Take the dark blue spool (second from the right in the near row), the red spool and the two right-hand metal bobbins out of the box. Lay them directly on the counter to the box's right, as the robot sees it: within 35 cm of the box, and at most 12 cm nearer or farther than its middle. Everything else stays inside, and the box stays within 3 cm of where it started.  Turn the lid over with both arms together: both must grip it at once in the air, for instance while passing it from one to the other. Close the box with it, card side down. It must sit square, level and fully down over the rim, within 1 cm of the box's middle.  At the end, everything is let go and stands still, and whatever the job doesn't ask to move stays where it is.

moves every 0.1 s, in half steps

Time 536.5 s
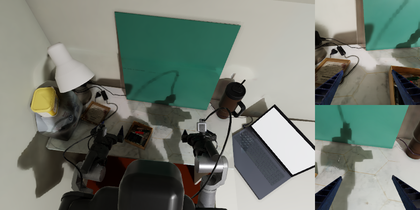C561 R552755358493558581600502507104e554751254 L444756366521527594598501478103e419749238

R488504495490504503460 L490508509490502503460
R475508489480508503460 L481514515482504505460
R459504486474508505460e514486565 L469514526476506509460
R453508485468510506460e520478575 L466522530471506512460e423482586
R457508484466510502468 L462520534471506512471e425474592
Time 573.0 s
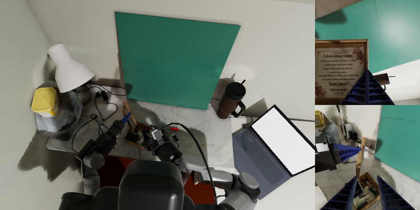C561 R489735352445530578582500557043e588725280 L469737373548503588523403491002e432753250

L524492491503494484499e497498474
L518498491503494488499
L512498495502496492499
L512498495500498492499e484498493
L510496495502496492499e476498493
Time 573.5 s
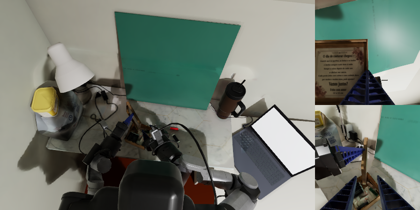C561 R489735352445530578582500558043e588725280 L473735372544496590513401490002e432753246

L512500493502498494499
L512500495502498494499
L510498497502496492499
L506500498e490498497
Le482498499
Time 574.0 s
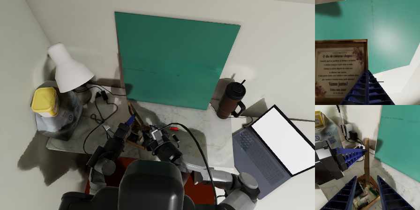C561 R489735352445530578582500558043e588725280 L475735371542493591508401489002e431752244

hold
hold
hold
hold
R489506513500502500500
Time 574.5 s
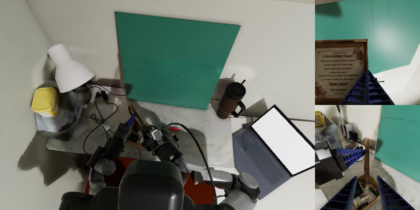C561 R488735352445529578582500557043e587726280 L475735371542493591508401489002e430752244

R481510523
R483512527500504498500
R489508523502504498493
R491506519502502500493
R493506516500500500495
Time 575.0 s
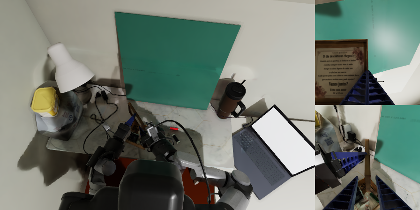C561 R484738357447529579583500556037e582728283 L475735371542493591508401489002e430752244

R495504512
R495504512
R495504512
R498502508
R498502506500500498492
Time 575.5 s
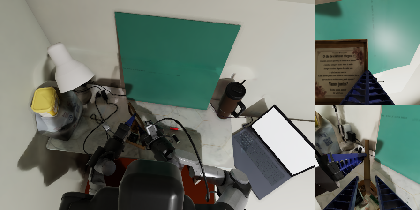C561 R483738359447529579583500556035e581728284 L475735371542493591508401489002e430752244

R496502508500500498492
R496502508500500500467
R500502504500500500470
R502502502500500500485
R500500502500500500488
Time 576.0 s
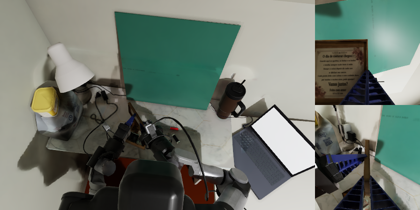C561 R482739360446529579583500556013e580728284 L475735371542493591508401489002e430752244

R500500502500500500488
R502500502500500498488
hold
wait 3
L502498500500500500515
L502498500500500500515
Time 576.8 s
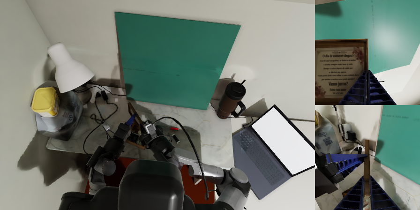C561 R482739360446530579583500556013e580728285 L475735371542493591508401489010e430752244

L500500500500500500510
hold
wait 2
L486502473
L473504447
R500504496506498496490 L453502448
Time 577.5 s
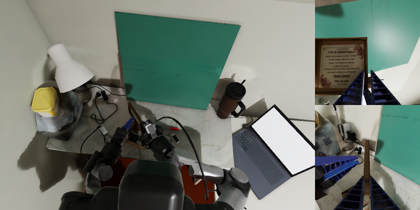C561 R483738360447529579583498556013e580728285 L471735364542493590508401489015e424750238

R499506490511496489490 L444498459e406468463
R499512486509496489490 L444496469e408464475
R499510484511494487490 L447498475
R499512480515492483490 L437494477
R497512480515492485490 L437494481
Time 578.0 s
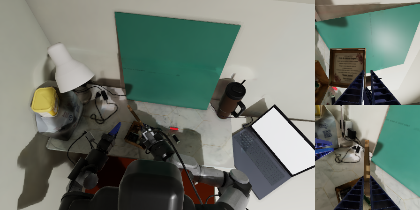C561 R483741357447526581579480558013e582728283 L455733357542493591508401489015e400739233

R497516478517490481490 L443496481
R499518476521488477490 L445496481
R499520476521488475490 L471502488
R499524478521488475490 L494504494
R497524480523488477490
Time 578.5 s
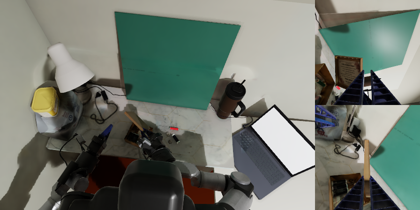C561 R483745353444521580565451558013e584728280 L447733354542493591508401489015e383725234

R499530484523488475490
R501530484521490475490
R501528484521490475490
R499530484521488475490
R501530486523488475490
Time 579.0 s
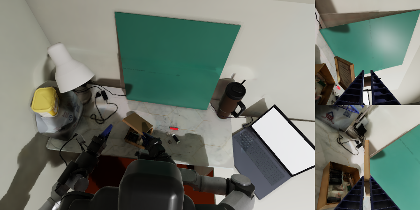C561 R483751349440517578544425550013e586729277 L447733354542493591508401489015e383725234

R501532488523490475490e503510482
R501532488521490475490e501510482
R499530486521490475490
R499530486523490475490
R499532486521488475490
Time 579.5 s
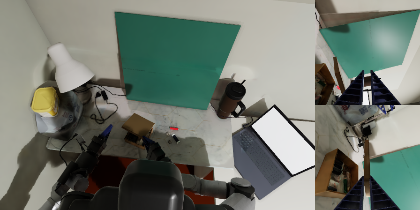C561 R483757347437515576520408534013e587730274 L447733354542493591508401489015e383725234

R501530488519490475490
R502518494513494485490
R500514494509494489490
R500516492511494487490
R500516492511494487490
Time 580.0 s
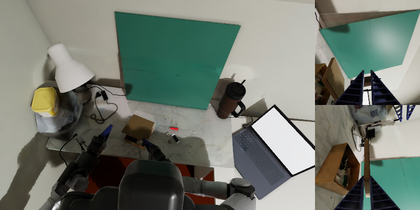C561 R484762345434514574504403522013e588730274 L447733354542493591508401489015e383725234

R500516494507496490490
R500510496504498494490
R498508496506496494490
R498510494510496491490
R500512494507496490490
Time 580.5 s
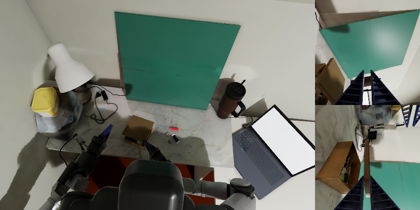C561 R484764344433514573495401515013e587730274 L447733354542493591508401489015e383725234

R498508496
hold
hold
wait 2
R498514494
R497526490500498502490
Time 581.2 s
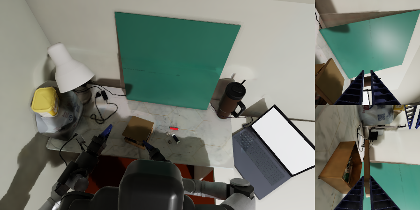C561 R484766344432514572494401514013e587730273 L447733354542493591508401489015e383725234

R497532490
R502532494
R503520488
R505510480
R505502488500502500514
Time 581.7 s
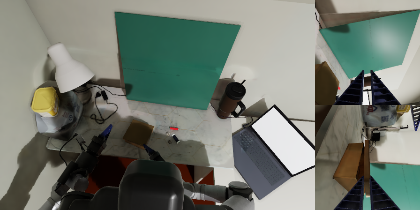C561 R484771341432514572494401514014e586732271 L447733354542493591508401489015e383725234

R502500496500502500514
R500498498500500502510
R498498496
hold
hold
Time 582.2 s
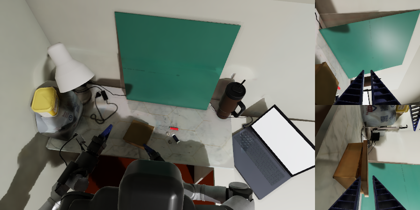C561 R484771340432514572495401513025e587732270 L447733354542493591508401489015e383725234

hold
R504502492498500498500
R505502484496500498500
R505508488494500498500
R502516494492500498500
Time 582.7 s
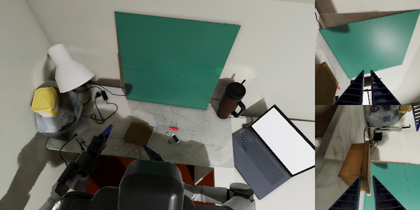C561 R485773338433518572493402517025e587732270 L447733354542493591508401489015e383725234

R502520496492500496500
R500520498492500496500
R500514498
R498512498
R507508482
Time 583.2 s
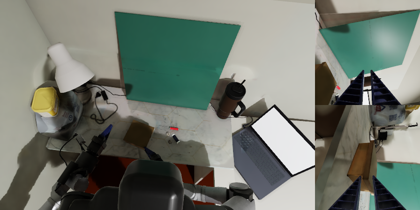C561 R486777337433522571491403522025e588732269 L447733354542493591508401489015e383725234

R514500463
R520468455502500502500
R518440455506500504500
R514418461510500505500
R510408467512498505500
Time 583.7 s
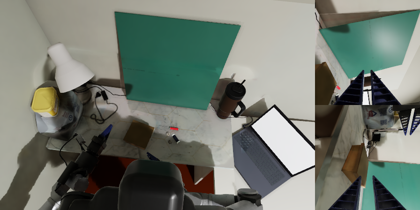C561 R490764327433516572493402516025e594728264 L447733354542493591508401489015e383725234

R505442482508498504500
R502482494e505500488
Re501504490
hold
hold
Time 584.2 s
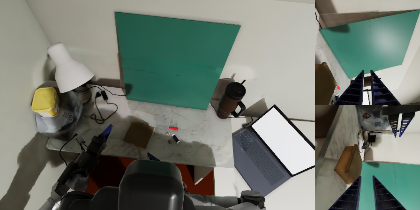C561 R490760326432514572494401514025e596727262 L447733354542493591508401489015e383725234

hold
hold
hold
hold
hold
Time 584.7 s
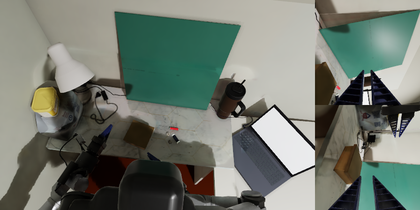C561 R490760326432514572494401513025e596727262 L447733354542493591508401489015e383725234

hold
hold
hold
hold
hold
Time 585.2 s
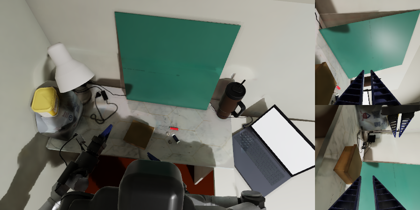C561 R490760326432514572494401513025e596727262 L447733354542493591508401489015e383725234

done
